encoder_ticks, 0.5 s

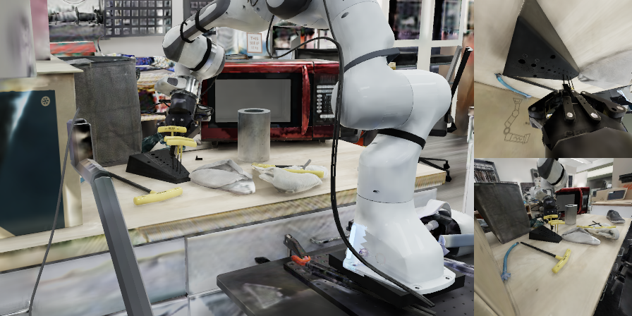R joints -3 41 16 -84 19 99 -134, 574 226 73, -46 41 -79, -67 -74 0, 3. Camera -737 744 415, 85 -47 -25, -48 -88 0
2018,2509,2235,1089,2265,3171,525,3

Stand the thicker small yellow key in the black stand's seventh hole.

2020,2506,2235,1078,2264,3186,519,0
